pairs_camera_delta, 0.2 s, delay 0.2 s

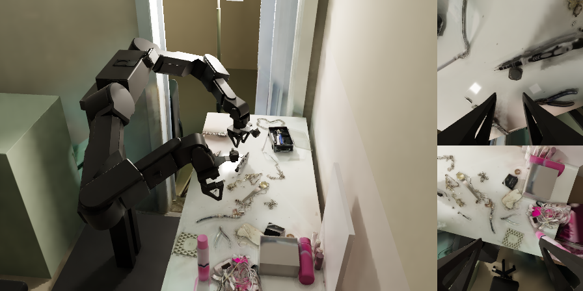R -8 130 1271, 33 75 58, 16 56 -81, 99. L 94 -11 1799, 2 83 56, -68 43 -60, 45. Camera 1062, 0 -83 -56

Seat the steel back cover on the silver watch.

R: position x=+0 y=+0 z=+0 rotation rx=+0.0 ry=+0.1 rz=+0.0 grip=-1 | L: position x=+3 y=+19 z=-9 rotation rx=+0.0 ry=+3.4 rz=+3.7
